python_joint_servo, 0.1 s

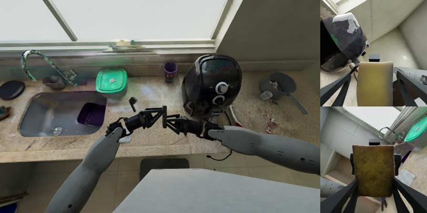R joints -26 -59 76 122 -100 3 26, 326 28 230, 22 97 13, 50 0 -86, 60. L joints -22 34 -14 -122 81 30 32, 361 51 249, 35 -91 20, -50 0 87, 89. Torso joints -146. Base. Head 0 65. Camera 164 61 736, 41 -2 -91, -1 -100 1
right.servo_j([-0.449, -1.026, 1.322, 2.137, -1.741, 0.059, 0.452])
right.gripper.move(0.060)
left.servo_j([-0.385, 0.598, -0.243, -2.133, 1.422, 0.532, 0.551])
left.gripper.move(0.089)
torso.move(-0.146)
base.move(0.000, 0.000, 0.000)
head.move(0.000, 1.138)

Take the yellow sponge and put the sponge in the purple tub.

right.gripper.move(0.020)
left.servo_j([-0.373, 0.587, -0.254, -2.133, 1.422, 0.534, 0.536])
head.move(0.000, 1.139)
